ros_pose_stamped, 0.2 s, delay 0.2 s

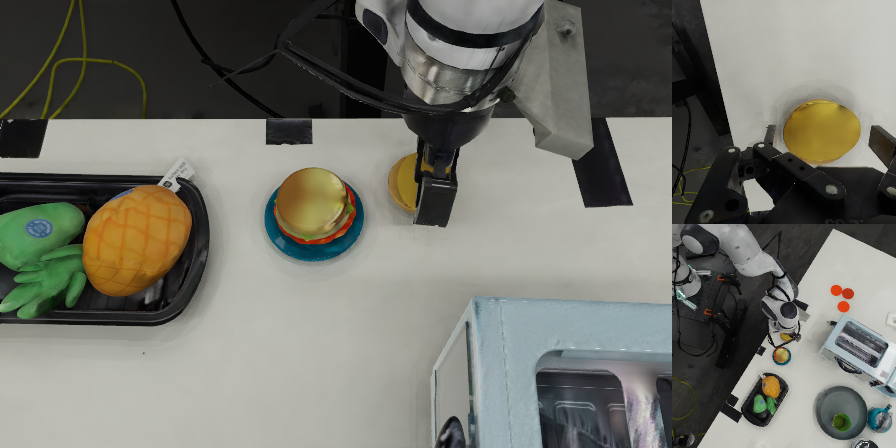R 581 -101 23, 0 0 -100, 94 -34 0, 88. Camera 873 -268 564, -44 12 -89, 24 97 1
pose: {position: {x: 0.5811, y: -0.1007, z: 0.0235}, orientation: {x: 0.818, y: 0.575, z: -0.002, w: 0.002}}
gripper: {position: 0.0879}

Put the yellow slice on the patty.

pose: {position: {x: 0.5811, y: -0.1006, z: 0.0235}, orientation: {x: 0.818, y: 0.575, z: -0.002, w: 0.002}}
gripper: {position: 0.0621}
